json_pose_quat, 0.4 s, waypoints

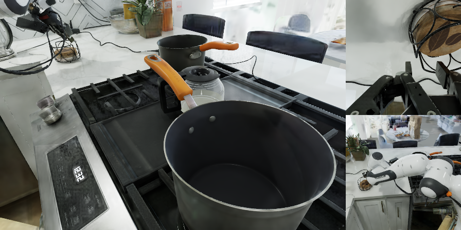R 806 108 109, 55 -3 -83, 22 97 10, 36. Camera -58 -641 333, 80 25 -54, 26 -96 -5
{"arm": {"position": [0.806, 0.108, 0.109], "rotation": [0.287, 0.120, 0.950, 0.018], "gripper": 0.036}}

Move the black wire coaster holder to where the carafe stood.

{"arm": {"position": [0.775, 0.107, 0.175], "rotation": [0.287, 0.118, 0.951, 0.008], "gripper": 0.084}}
